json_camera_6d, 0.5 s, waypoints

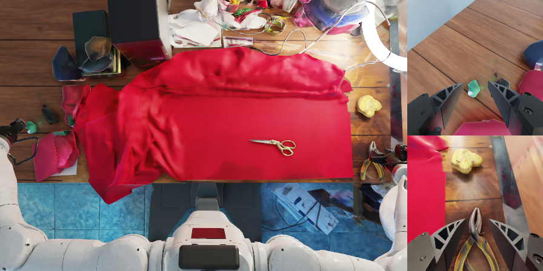R 710 66 1052, 10 -40 91, 99 8 -8, 45. L -734 -39 1017, -27 -42 87, 82 -58 -2, 59. Camera 1123, -1 -3 -100
{"right": {"position": [0.710, 0.066, 1.052], "rotation": [0.038, -0.912, -0.409, 0.994, 0.076, -0.078], "gripper": 0.045}, "left": {"position": [-0.734, -0.039, 1.017], "rotation": [-0.511, -0.702, -0.496, 0.816, -0.578, -0.024], "gripper": 0.059}}

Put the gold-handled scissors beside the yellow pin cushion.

{"right": {"position": [0.560, -0.003, 1.059], "rotation": [-0.385, -0.804, -0.452, 0.903, -0.429, -0.006], "gripper": 0.045}, "left": {"position": [-0.734, -0.040, 1.018], "rotation": [-0.511, -0.702, -0.496, 0.816, -0.577, -0.024], "gripper": 0.059}}
